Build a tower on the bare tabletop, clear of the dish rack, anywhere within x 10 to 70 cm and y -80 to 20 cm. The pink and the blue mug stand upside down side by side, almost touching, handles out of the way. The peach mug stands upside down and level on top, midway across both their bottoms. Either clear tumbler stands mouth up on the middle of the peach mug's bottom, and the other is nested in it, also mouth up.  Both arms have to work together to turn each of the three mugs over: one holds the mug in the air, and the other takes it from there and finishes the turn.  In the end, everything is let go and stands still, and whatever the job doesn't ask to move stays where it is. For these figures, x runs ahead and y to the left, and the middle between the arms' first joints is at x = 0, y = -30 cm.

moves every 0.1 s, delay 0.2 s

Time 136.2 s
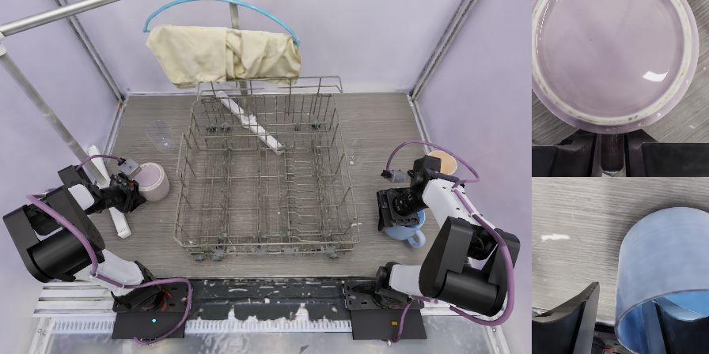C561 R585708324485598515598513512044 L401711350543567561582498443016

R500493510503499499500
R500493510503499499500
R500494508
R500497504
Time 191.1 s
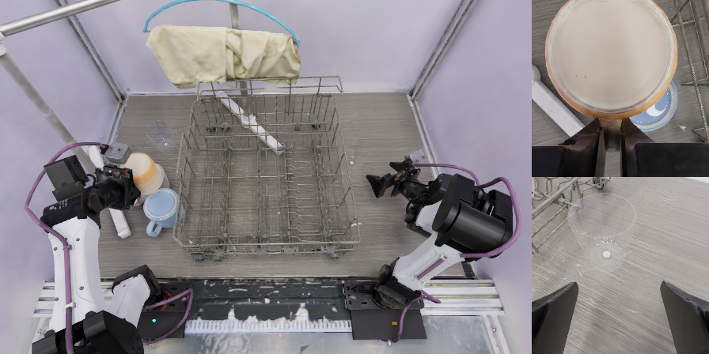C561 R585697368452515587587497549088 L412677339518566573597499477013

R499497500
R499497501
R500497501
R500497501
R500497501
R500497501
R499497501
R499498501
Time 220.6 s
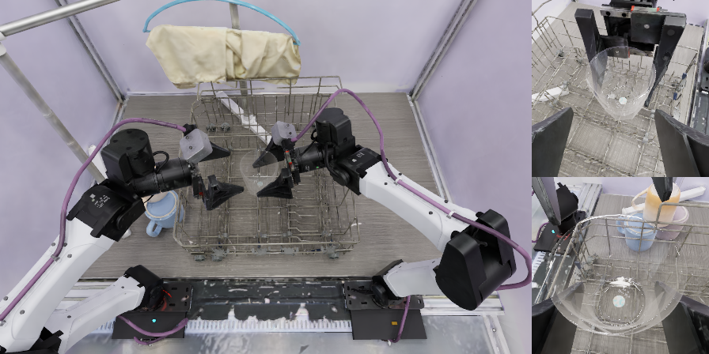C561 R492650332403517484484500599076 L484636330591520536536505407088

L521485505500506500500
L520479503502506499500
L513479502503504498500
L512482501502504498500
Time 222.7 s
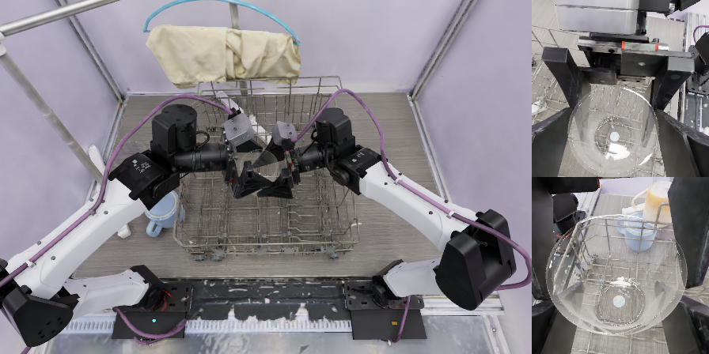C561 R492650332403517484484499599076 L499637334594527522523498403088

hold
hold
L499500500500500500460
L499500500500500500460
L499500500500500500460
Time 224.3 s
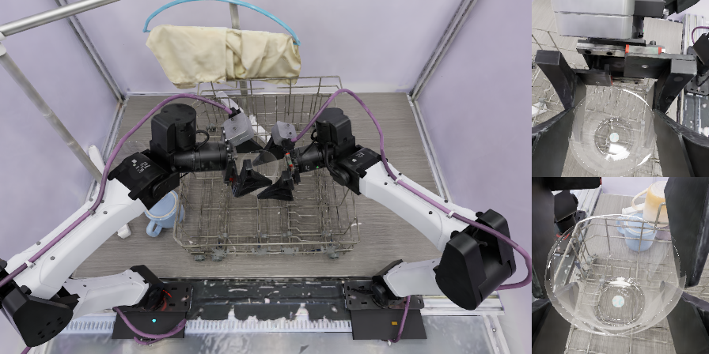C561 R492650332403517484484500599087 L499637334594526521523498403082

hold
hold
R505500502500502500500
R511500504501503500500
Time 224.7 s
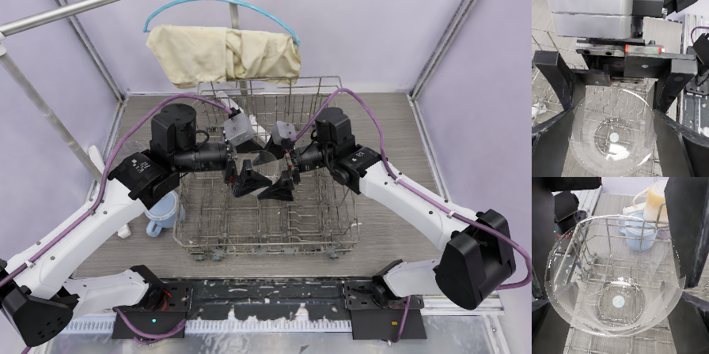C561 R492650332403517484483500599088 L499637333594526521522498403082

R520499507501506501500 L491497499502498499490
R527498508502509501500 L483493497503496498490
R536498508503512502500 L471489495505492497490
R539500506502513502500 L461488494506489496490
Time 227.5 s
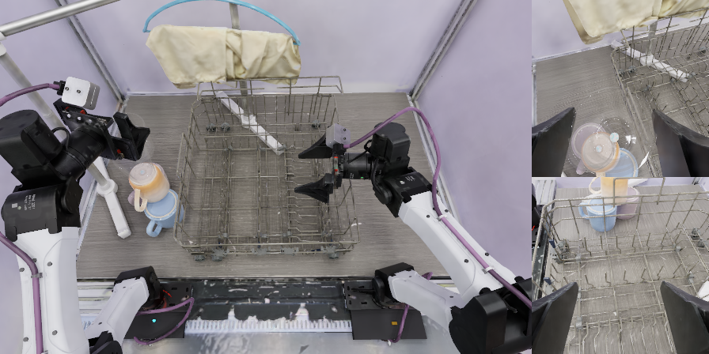C561 R516649337402515514513493599088 L425622351526521594596502474082

L484499509501493500490
L483499509501493500490
L483501509500493500490
L483501509500493500490
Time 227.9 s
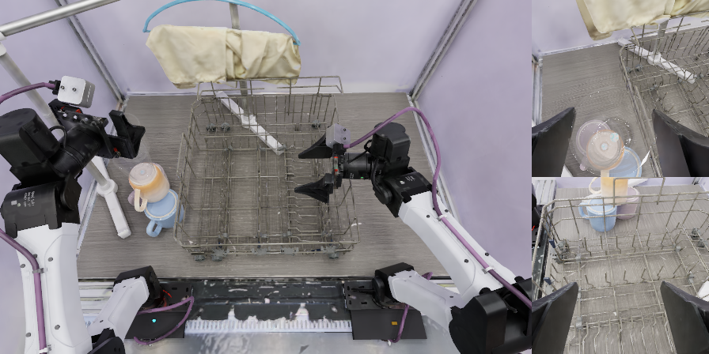C561 R516649337402515514513493599088 L423623352522523595597501477082

L484500509501494500490
L487499508501495500490
L489498507501495500490
L492497506502496500490
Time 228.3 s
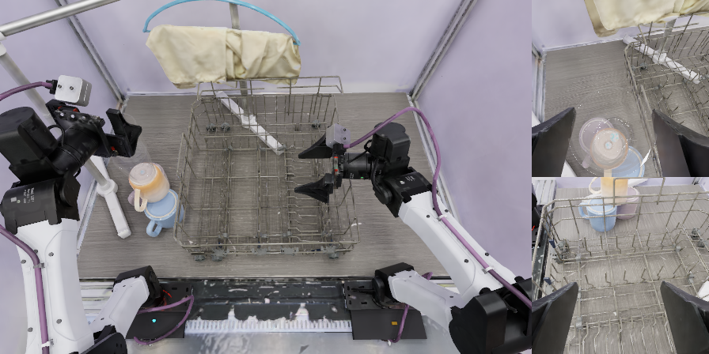C561 R516649337402515514513493599088 L420624353520524595598500480082

L492497506502496500490
L492497506502496500490
L492497506502496500490
L493497505502497500490
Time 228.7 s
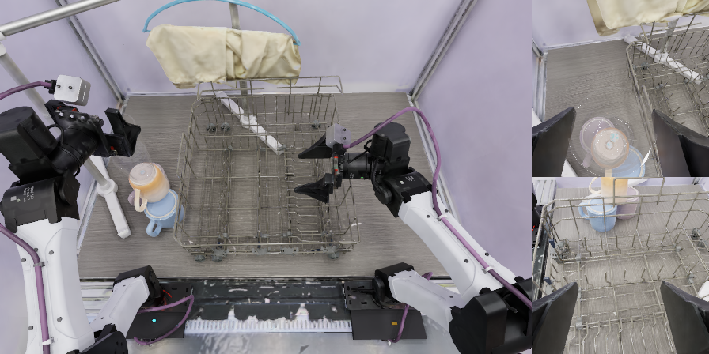C561 R516649337402515514513493599088 L420624353519524595598500480082

L494498504
L496499502
hold
hold
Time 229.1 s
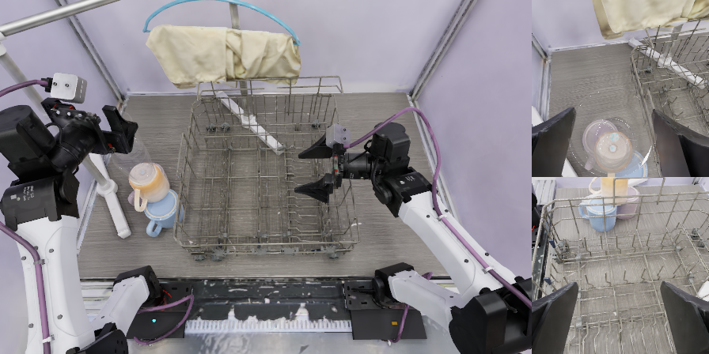C561 R516649337402515514513493599088 L418623354516522596599500483082

L501502500
L501503500
L501502500
L501502500
L501503500
L501503500
L501502500
L501503500
L499509499498499500490
L497515498497499499490
L497516498496499499490
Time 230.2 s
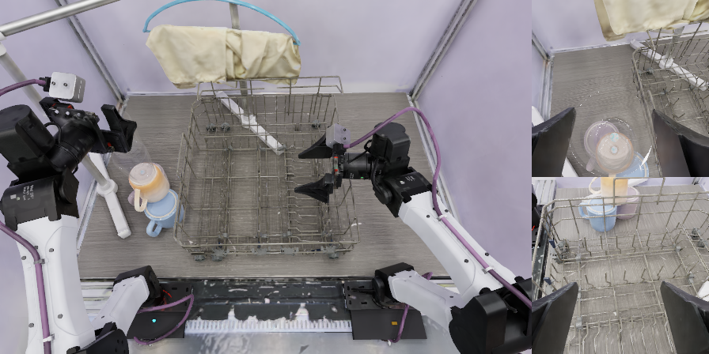C561 R516649337402515514513493599088 L418623355516522596599500484082

L498512498497499499490
L498507498
L498509499498499500490
L498510499497499500490
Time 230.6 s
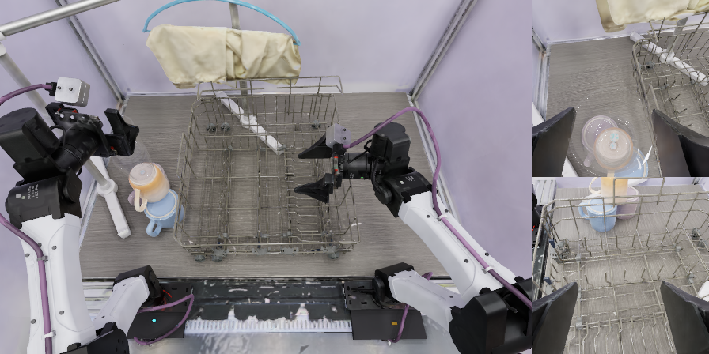C561 R516649337402515514513493599088 L417628355516526595599499484082

L498512499496499499490
L498512500498499500490
L497512501500499500490
L498517499
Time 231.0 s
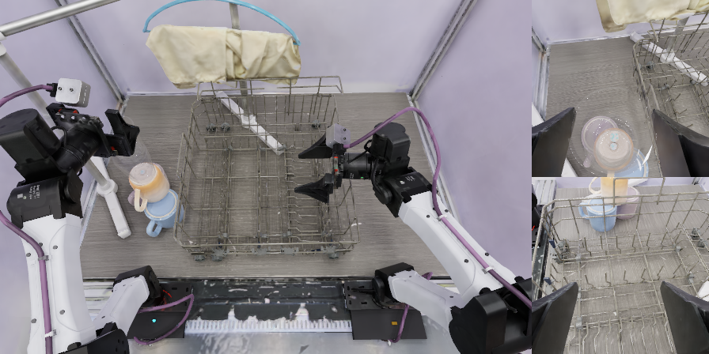C561 R516649337402515514513493599088 L417628355516525596599498484082

L499521497
L499522496496499500490
L499525496493499500490
L499527496492499499490
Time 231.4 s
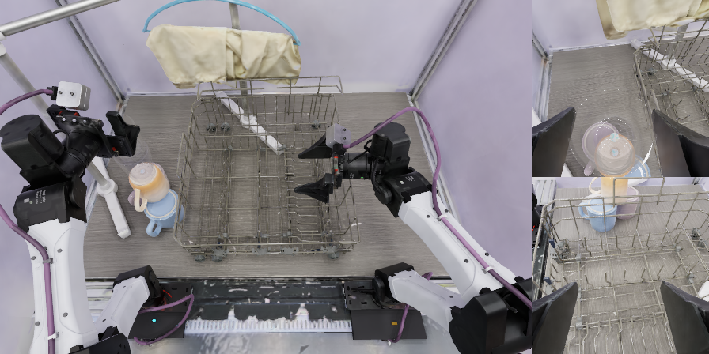C561 R516649337402515514513493599088 L417628356515520597599500484082

L500529495492500499490
L501529495491500499490
L501531494490500499490
L501525495493500499490
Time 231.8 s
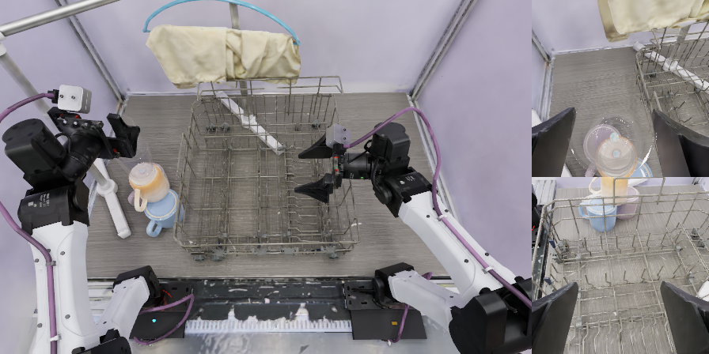C561 R516649337402515514513493599088 L417630356515519597599500485082

L501516496496500500490
L501511496
L501504496
L501504496
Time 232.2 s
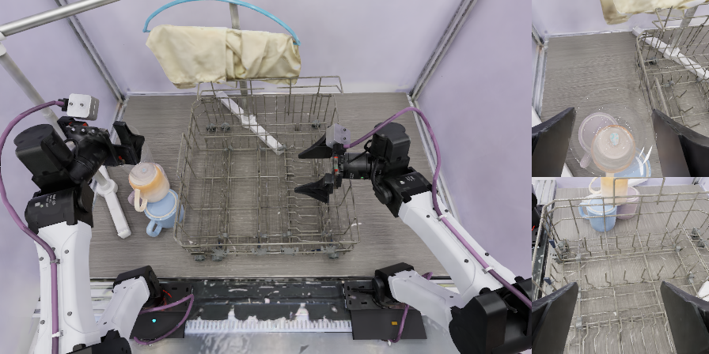C561 R516649337402515514513493599088 L417637355514525596599498486082

L501504496
L501504496
L501504496
L501504497
L501504498
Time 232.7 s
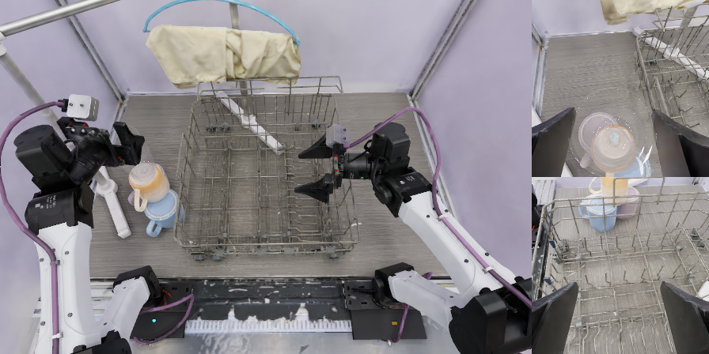C561 R516649337402515514513493599088 L417637355514525596599498486082

L500504499
L500504499
L500504499
L500504499
L500504499
L500504500
L500503500
L500503500
L500503500
L500503500
L500503500499500500514
L500503500499500500507
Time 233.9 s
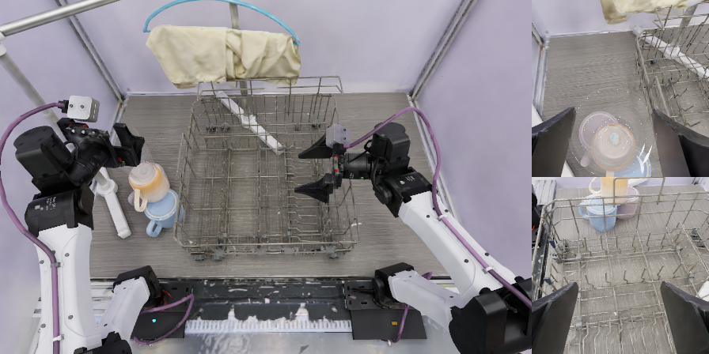C561 R516649337402515514513493599088 L417637354514525596599498486082

L500503500499500500507
hold
L500495502
L500493503
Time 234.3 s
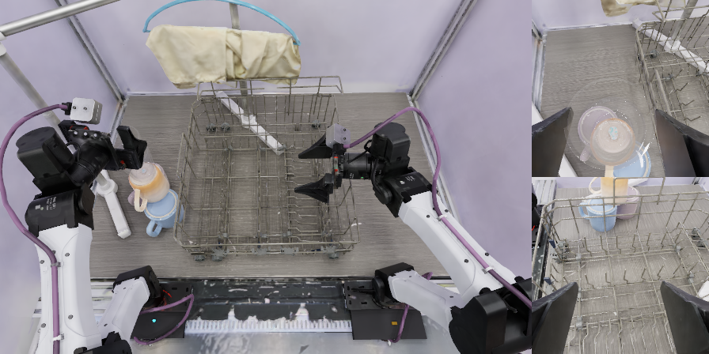C561 R516649337402515514513493599088 L417639353514528595599498486088

L500493503
L499493503503500500500
L499493502
L499488502504500501500
L501482501505500501500
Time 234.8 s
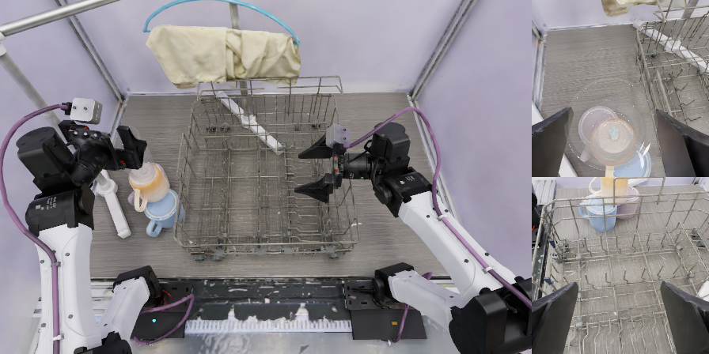C561 R516649337402515514513493599088 L417639354514527595599499486088

L501474500506500501500
L501467499508500502500
L500459495510499503500
L501455492512499503500
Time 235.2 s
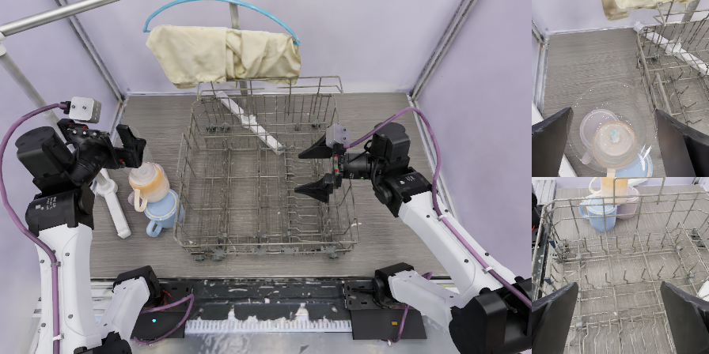C561 R516649337402515514513493599088 L417637354514526596599499486088

L500459483512498504500
L499464476513496504500
L499467474512496504500
L496474475511495503500
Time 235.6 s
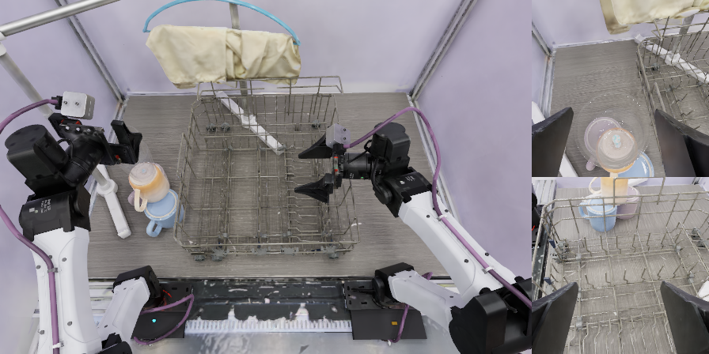C561 R516649337402515514513493599088 L417629352513518598599503486088

L495484481507495502500
L494491486505495502500
L496497489503496501500
L494500491502496500500
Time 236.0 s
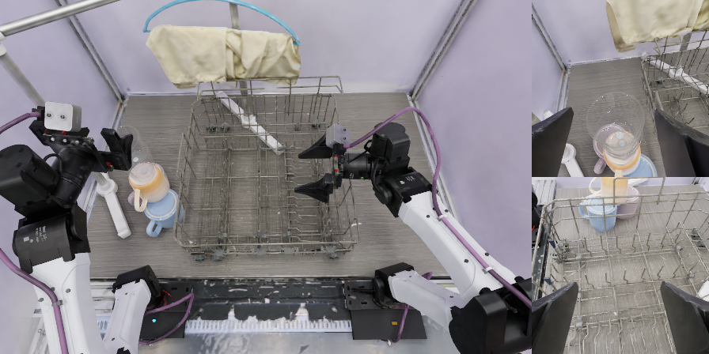C561 R516649337402515514513493599088 L417621345509507599599509490088

L494500491501495500500
L494498490502495501500
L496498491502497501500
L497500493
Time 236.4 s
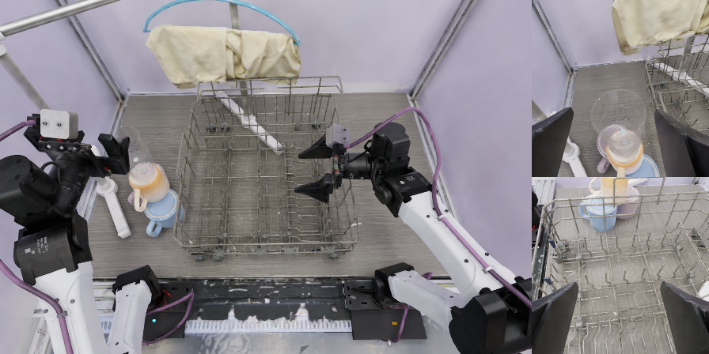C561 R516649337402515514513493599088 L416620342506504600599510494088

L497501496
L498502498
L499502499
L499502499
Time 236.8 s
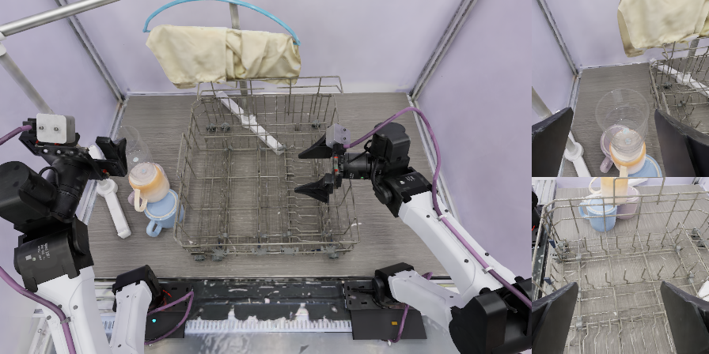C561 R516649337402515514513493599088 L415619341504502600599511496088

L501502499
hold
hold
hold
hold
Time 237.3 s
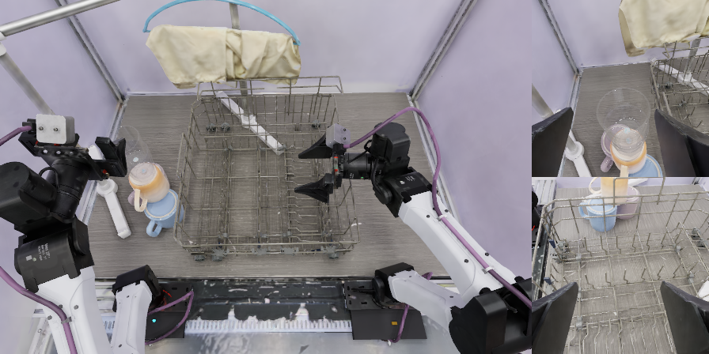C561 R516649337402515514513493599088 L415620341503502600599511497088

hold
hold
hold
hold
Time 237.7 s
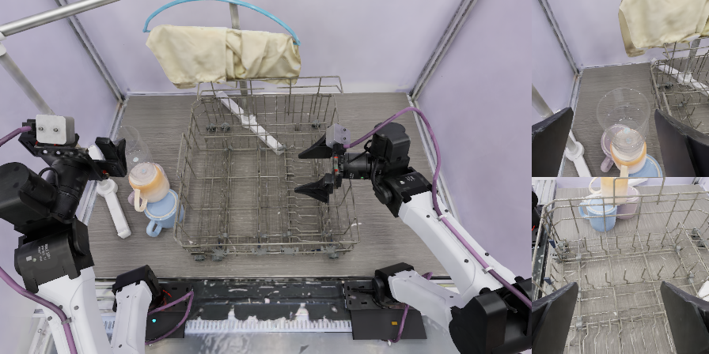C561 R516649337402515514513493599088 L415620341503502600599511497088

hold
hold
hold
hold
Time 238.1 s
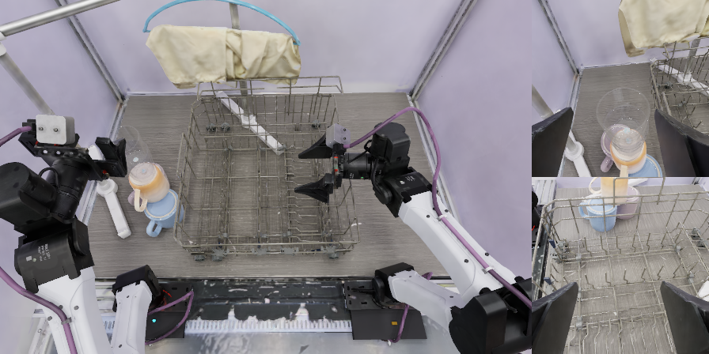C561 R516649337402515514513493599088 L415620341503502600599511497088

hold
hold
hold
hold
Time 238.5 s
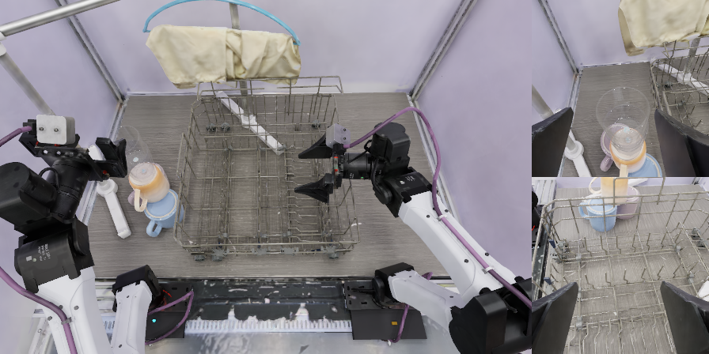C561 R516649337402515514513493599088 L415620341503503600599511497088

done
